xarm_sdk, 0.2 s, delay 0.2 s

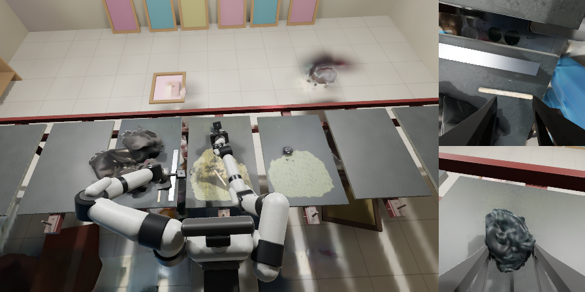R 661 7 57, 84 20 -51, 23 -97 0, 46. L 322 265 102, 0 0 -100, -98 -19 0, 39. Camera -131 -14 1196, 53 1 -85, -3 -100 -2
right.set_servo_cartesian([661.2, 7.4, 56.7, -179.9, -59.4, 13.3])
right.set_gripper_position(434)
left.set_servo_cartesian([321.9, 265.0, 101.9, 179.8, -0.2, -79.1])
left.set_gripper_position(365)

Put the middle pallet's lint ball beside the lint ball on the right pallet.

right.set_servo_cartesian([631.7, -45.3, 75.2, -180.2, -59.5, 11.0])
right.set_gripper_position(150)
left.set_servo_cartesian([321.9, 265.1, 102.0, 179.8, -0.2, -79.0])
left.set_gripper_position(373)
